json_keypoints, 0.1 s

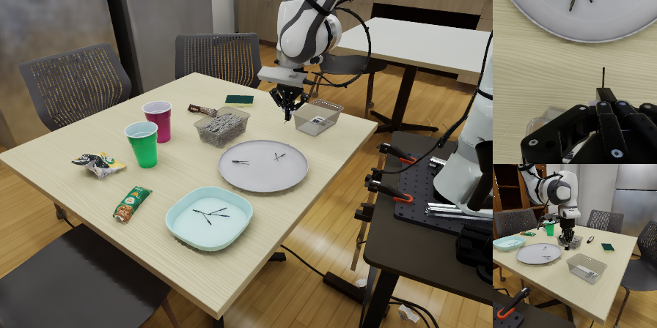R 503 -148 86, -2 -1 -100, 100 -7 -2, 3. Camera 215 790 583, 35 -74 -58, -91 -42 -1
{"arm": {"points": [504.7, -146.4, 205.7, 491.2, -147.0, 86.0, 514.2, -148.5, 85.6]}}

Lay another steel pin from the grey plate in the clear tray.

{"arm": {"points": [490.0, -175.0, 214.7, 479.9, -176.8, 94.7, 499.5, -172.9, 94.6]}}
